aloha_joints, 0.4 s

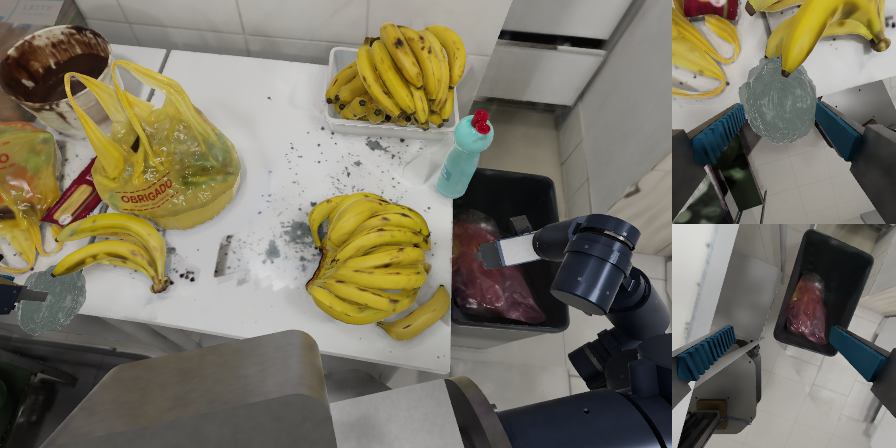R joints 120 -66 60 133 34 -127 -131, 313 -430 19, 32 0 -95, 1 -100 1, 92. L joints -127 -48 122 -129 -65 109 -26, 383 407 97, 16 -20 -97, -55 -83 7, 66. Camera 54 -53 818, 43 -9 -90, -20 -98 0
[-2.221, -0.844, 2.133, -2.260, -1.128, 1.906, -0.462, 0.72, 2.099, -1.157, 1.042, 2.324, 0.585, -2.214, -2.287, 1.00]

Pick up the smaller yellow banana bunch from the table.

[-2.230, -0.862, 2.106, -2.195, -1.132, 1.846, -0.274, 0.62, 2.099, -1.157, 1.042, 2.324, 0.585, -2.214, -2.287, 0.99]
